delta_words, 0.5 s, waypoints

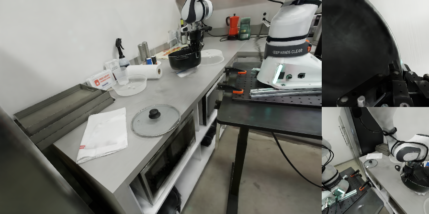R 191 341 1104, 1 100 -4, 61 -4 -79, 4. Camera 472, -10 54 84, 98 18 0

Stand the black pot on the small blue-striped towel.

R left 9 down 36 away 25 tipaway 2 ccw 1 close 4
